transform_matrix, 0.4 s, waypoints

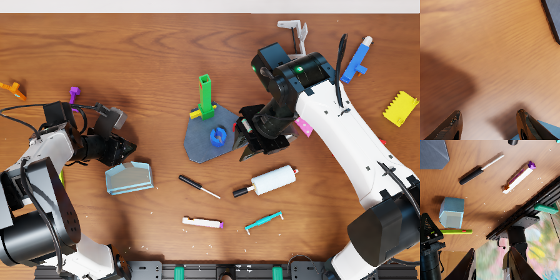R 249 -26 213, -28 47 -84, -90 -44 6, 23. L 319 253 47, 31 -54 -78, -50 -79 35, 40. Camera 29 36 909, 33 0 -94, 0 -100 0
right matrix: 0.343 -0.895 -0.283 0.249 -0.767 -0.441 0.466 -0.026 -0.542 0.057 -0.838 0.213; gripper: 0.023
left matrix: 0.809 -0.499 0.312 0.319 -0.282 -0.794 -0.538 0.253 0.516 0.347 -0.783 0.047; gripper: 0.040

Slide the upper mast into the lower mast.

right matrix: 0.343 -0.895 -0.283 0.250 -0.767 -0.441 0.466 -0.026 -0.543 0.057 -0.838 0.213
left matrix: 0.973 -0.164 0.163 0.303 -0.117 -0.957 -0.266 0.341 0.200 0.240 -0.950 0.067
